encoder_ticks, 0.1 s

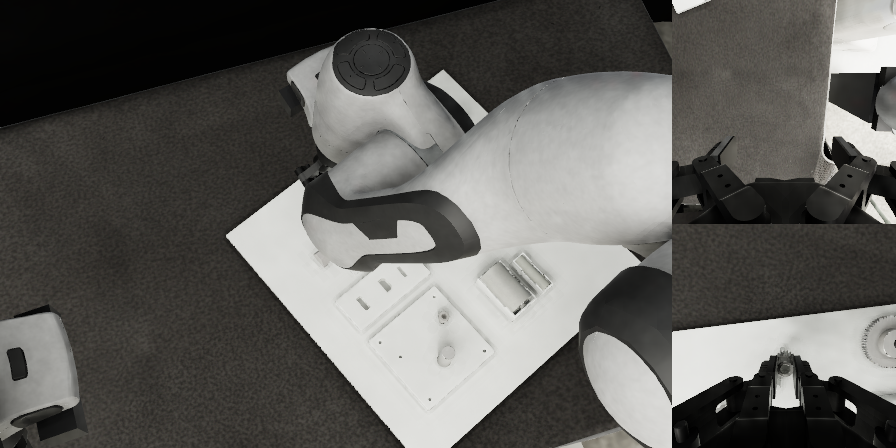R joints 4 26 10 -124 -12 158 -38, 583 -98 69, 15 3 -99, 27 -96 1, 14. L joints 0 -41 1 -154 -1 112 45, 322 256 310, -3 -2 -100, -100 -3 3, 85. Camera 163 41 1033, 34 -11 -93, -30 -95 0
2096,2349,2157,642,1915,3849,1619,14,2053,1584,2061,293,2041,3320,2556,85

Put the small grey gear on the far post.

2101,2368,2154,654,1917,3852,1626,0,2053,1584,2061,293,2041,3320,2556,85
